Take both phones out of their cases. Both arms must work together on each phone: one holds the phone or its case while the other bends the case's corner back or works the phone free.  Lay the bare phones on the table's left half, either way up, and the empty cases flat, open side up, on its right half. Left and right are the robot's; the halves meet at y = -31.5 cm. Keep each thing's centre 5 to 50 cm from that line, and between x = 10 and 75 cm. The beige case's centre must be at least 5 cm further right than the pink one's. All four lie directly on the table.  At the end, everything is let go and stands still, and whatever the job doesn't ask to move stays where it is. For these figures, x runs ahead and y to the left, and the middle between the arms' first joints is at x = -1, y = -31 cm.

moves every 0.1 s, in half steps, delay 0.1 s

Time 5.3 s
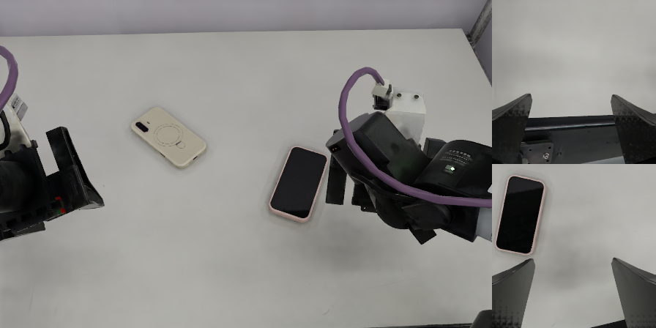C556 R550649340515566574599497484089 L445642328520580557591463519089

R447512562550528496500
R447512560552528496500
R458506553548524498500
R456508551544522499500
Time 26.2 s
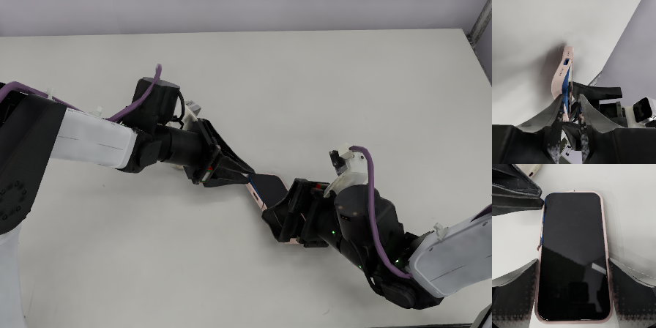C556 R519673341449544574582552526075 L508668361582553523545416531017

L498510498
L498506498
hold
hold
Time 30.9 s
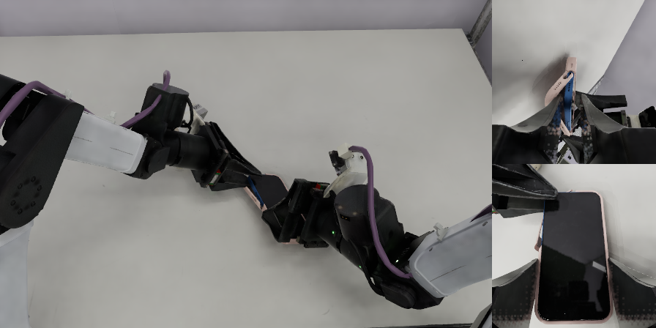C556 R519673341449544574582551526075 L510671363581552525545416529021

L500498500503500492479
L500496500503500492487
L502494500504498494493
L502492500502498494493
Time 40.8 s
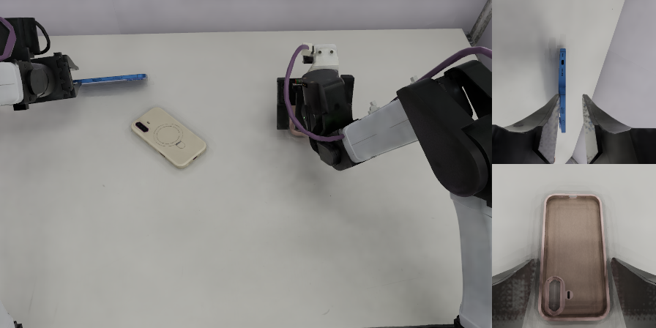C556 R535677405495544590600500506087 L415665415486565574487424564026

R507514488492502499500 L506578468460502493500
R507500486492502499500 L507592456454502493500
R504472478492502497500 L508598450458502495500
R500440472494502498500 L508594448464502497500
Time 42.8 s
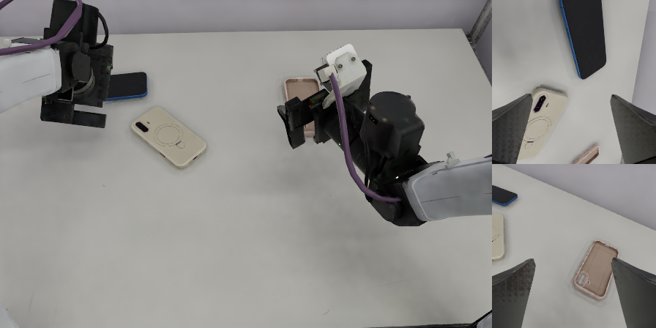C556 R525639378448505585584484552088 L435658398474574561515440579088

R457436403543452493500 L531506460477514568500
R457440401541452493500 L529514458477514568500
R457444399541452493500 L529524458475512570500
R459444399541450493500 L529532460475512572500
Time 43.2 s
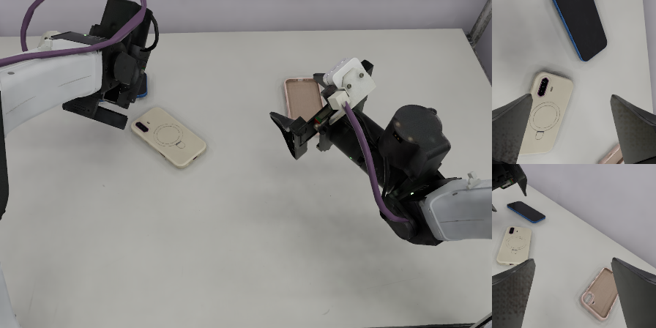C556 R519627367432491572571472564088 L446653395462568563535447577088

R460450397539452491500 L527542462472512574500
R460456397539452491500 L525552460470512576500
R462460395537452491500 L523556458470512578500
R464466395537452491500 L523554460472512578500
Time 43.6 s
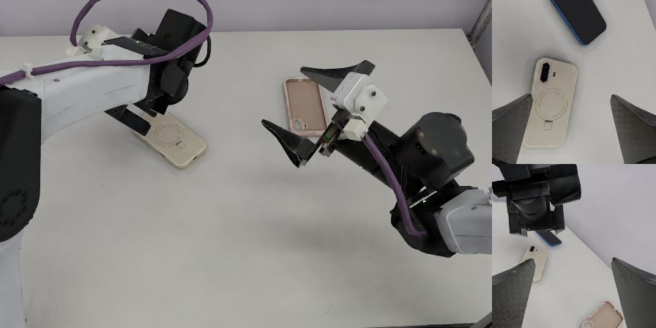C556 R513616355418479553556458571088 L457653393452559565552459575088

R474486420525464490500 L505546466475508564500
R474492424523466490500 L498546470477506560500
R477498430521470492500 L492544473480506559500
R477496432519472491500 L494546475480506559500
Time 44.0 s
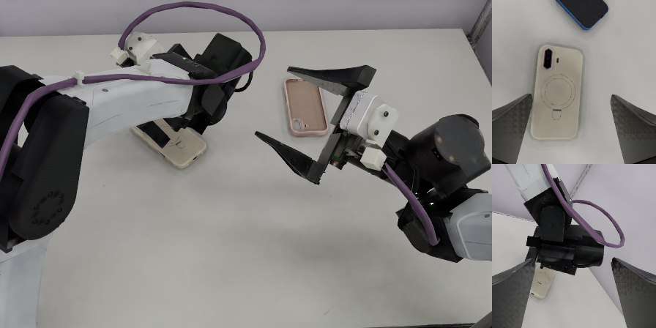C556 R509609344410474534543446573088 L465656390446552566563474573088

R482500447515478493500 L492544475480506553500
R485498453512482495500 L492544475480504547500
R487502459510484495500 L484542479483502541500
R487502461510484495500 L481542483483502539500
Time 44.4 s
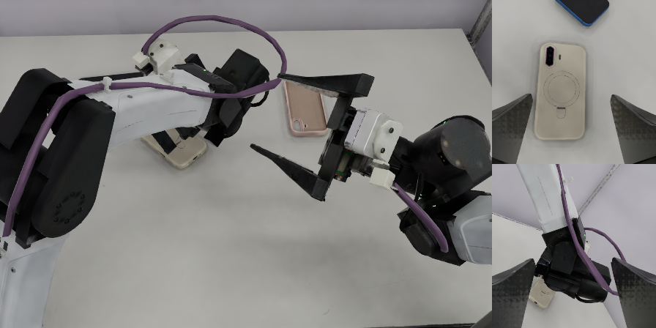C556 R507607338406473523535440572088 L468658389442547567568482571088

R489498463510486495500 L479544482483502537500
R488496467510486497500 L483544483483502535500
R488496469508488497500 L485544483483502535500
R488496471508488497500 L487544483485502535500
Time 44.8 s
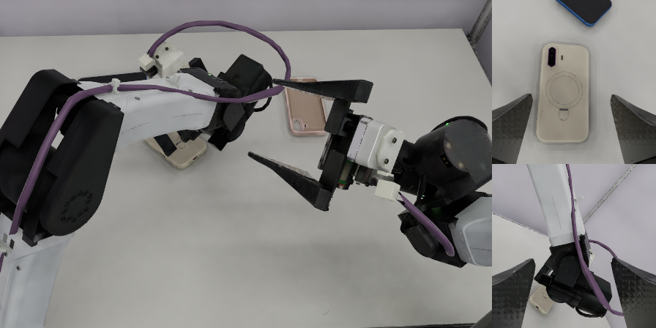C556 R506606334405473516530436571088 L468660388440545566569486571088

R488494471508488497500 L487544483486502533500
R492494477506492498500 L485538485486502531500
R491496483504494498500 L483532487486502529500
R493502487 L481530487486500529500
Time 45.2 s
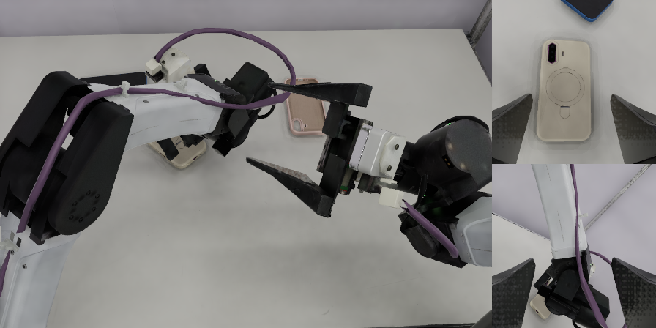C556 R505605331404473511527434570088 L469662388439544566569489571088

R495502490 L481530487486500529500
R495502492 L481530487488500529500
R495502492 L479530484486500529500
R496504494 L481530483486500525500
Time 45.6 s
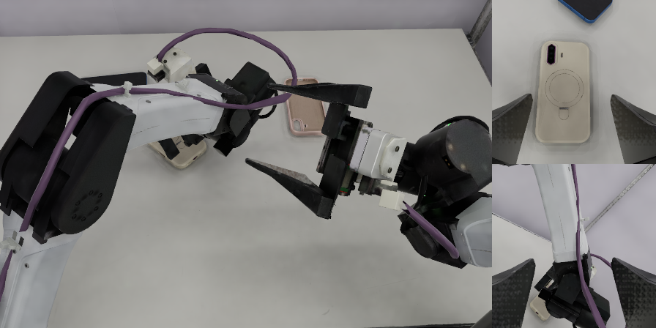C556 R505604330404473510526433569088 L469663388438543566570491571088

R496506498 L485518487489500519500
R498506500 L490502493495500510500
R498508500 L496492500
R500506502 L500492502
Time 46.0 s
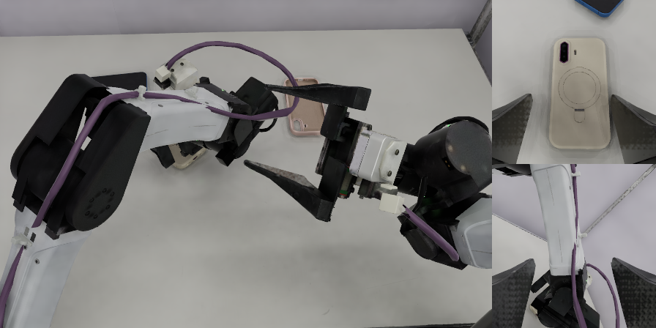C556 R504604330404473509525432569088 L466667386434540564570502571088

R500504502 L502494502
L504496502
L504496502
L504496502
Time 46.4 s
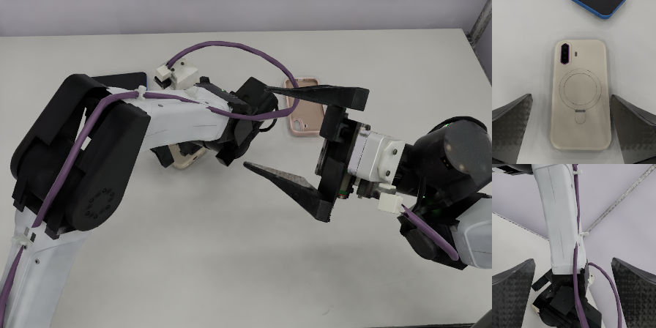C556 R504605330404474509525433570088 L466666386434540564570503571088

L502496502
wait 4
L503512512
L503522520
L502524522
L503534514
L497546508
L494552504494502504500
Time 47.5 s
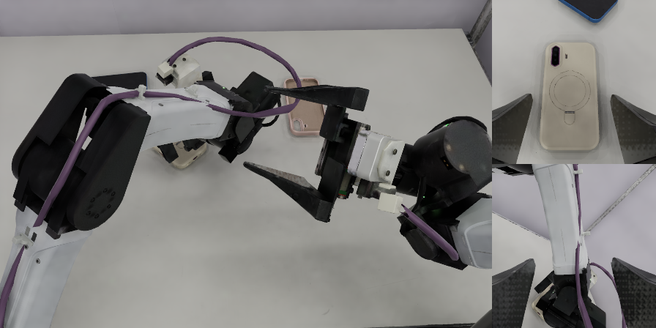C556 R504605330404474509525433570088 L468665389435539565571499571088

L492554501494502504500
L490550499494500504500
L486556493492500505500
L485560491490500505500
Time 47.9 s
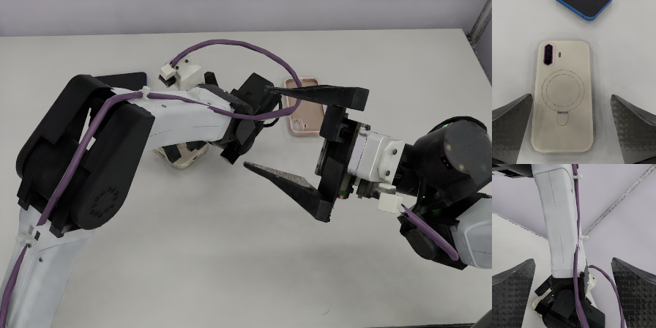C556 R504605330404474509525433570088 L469667390436538567571497570088

L483560489490500505500
L483558489490500505500
L483558489490498505500
L483554489490498505500
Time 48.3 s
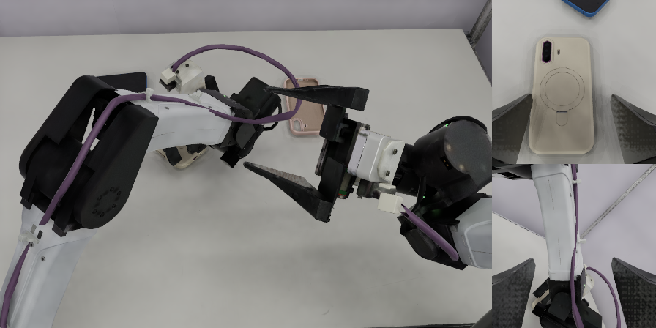C556 R504605330404474509525433570088 L469669390436538567571496570088

L483552489490498505500
L483544489490498505500
L485540491492498505500
L485540491492498505500
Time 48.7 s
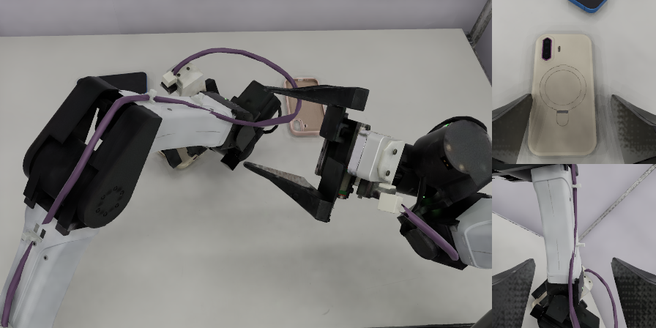C556 R504605330404474509525433570088 L469671390436539567571498570088

L485540491492498505500
L485536491492498503500
L486524493
L488520493
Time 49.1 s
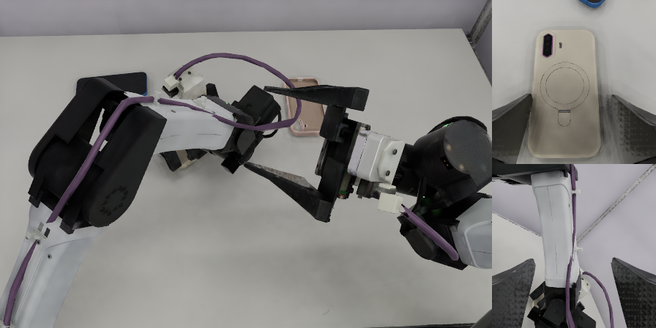C556 R504605330404474509525433570088 L469673390435538566571500570088

L488520493
L488520493
L488492493
L488462493
L484470493
L482478493
L486486495
L500490498
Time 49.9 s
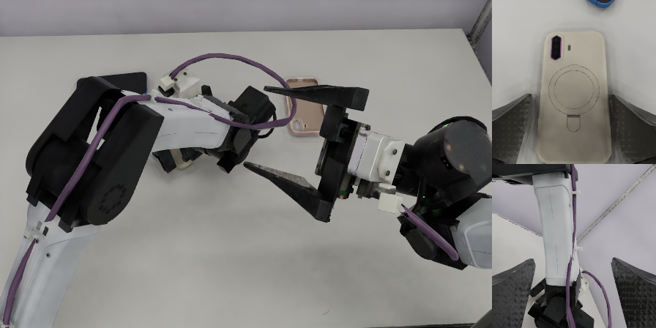C556 R504605330404474509525433570088 L465674389433539563570503571088

L512486501504502496500
L512492499
L512494499
L512498499
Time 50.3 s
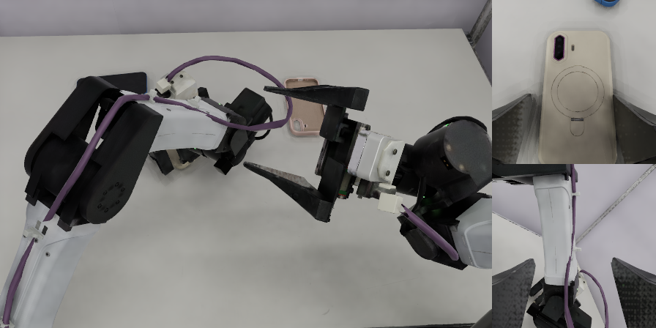C556 R504605330404474509525433570088 L465675388433540563570503572088

L512502499
L512504499
L512502499
L512502499
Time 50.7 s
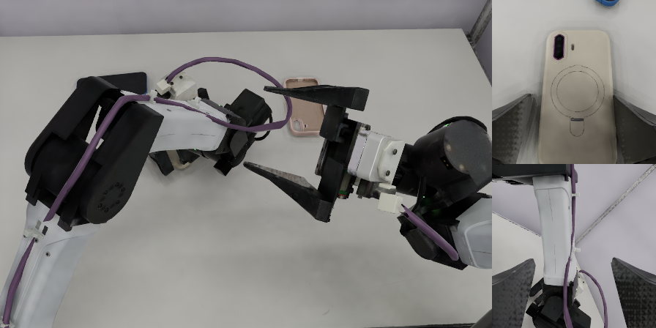C556 R504605330404474509525433570088 L465676388433539563570502572088

L512502499
L512502499
L512502499
L510502499
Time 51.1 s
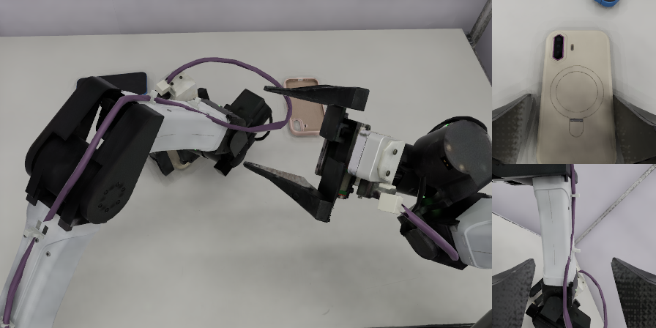C556 R504605330404474509525433570088 L465676389433539564569502572088

L508502499
L506502498
L506502498
L506502498
L506502498
L506502498
L506502498
L504502498
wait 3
L502500498498502500474
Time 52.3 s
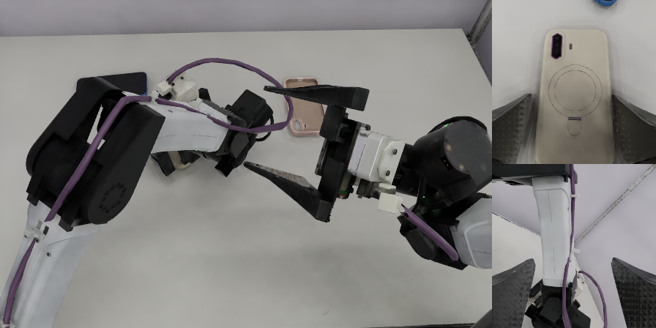C556 R504605330404474509525433570088 L465676389434539564570501572088

L502502498498502500474
L498500498498500500481
L494500498496500502488
L494500498496500502488
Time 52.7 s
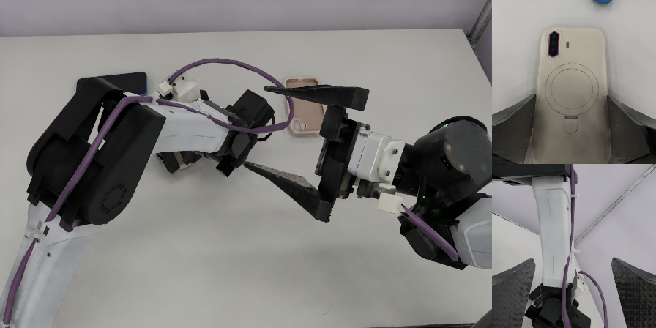C556 R504605330404474509525433570088 L466676389434539565570500571075

L496500498498500502488
L496480496496502498490
L498462494494502494490
L503444488490506479490
L507426484483512465490
L512410479481514452490
L515396483484514447490
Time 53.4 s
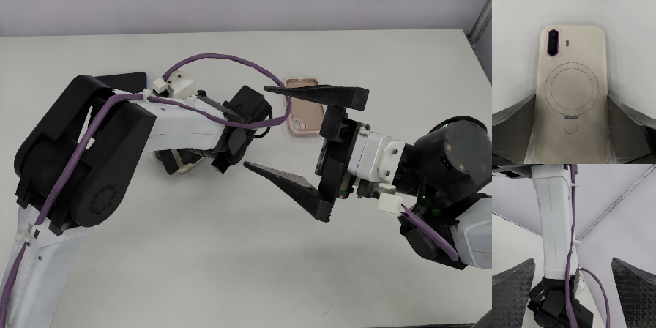C556 R504605330404474509525433570088 L467675386441550563573500568075

L515392489490512445490
L515388493494510445490
L515390491494510445490
L517390489494510443490
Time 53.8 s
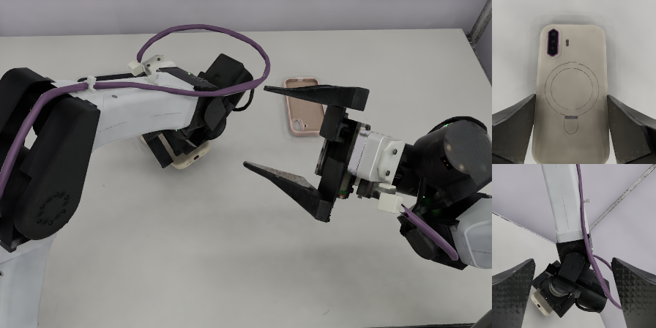C556 R504605330404474509525433570088 L471668380461572557577492564075

L519390487494510443490
L521390486496508444490
L523390484496508442490
L527386486498510442490
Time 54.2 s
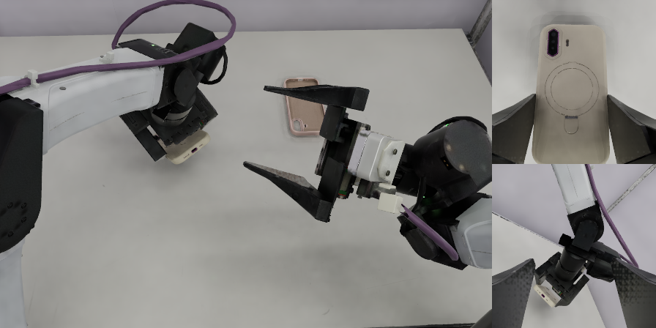C556 R504605330404474509525433570088 L473662375483586548576481562075

L529384486498510440490
L531380488500510440490
L533378488501510438490
L535374489503510436490
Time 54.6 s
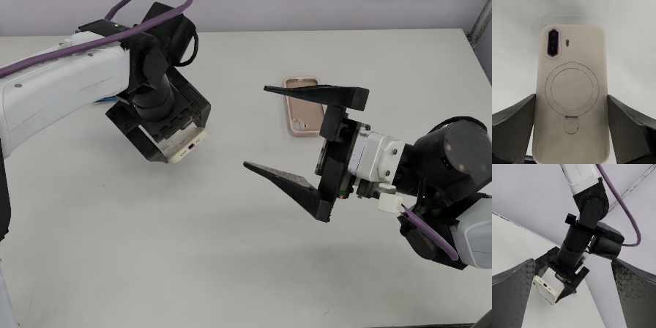C556 R504605330404474509525433570088 L476656368507593536572471562075

L537370491503510436490
L539368491505510436490
L541366487505512434490
L541366485505512434490
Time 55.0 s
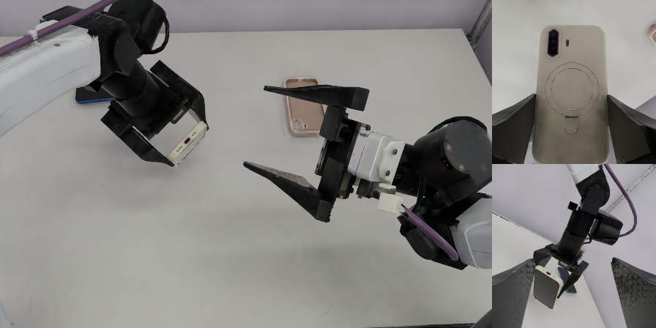C556 R504605330404474509525433570088 L480650362531592525566461564075

L541364483505512432490
L540366479503512432490
L540368475501512432490
L540370471499512432490
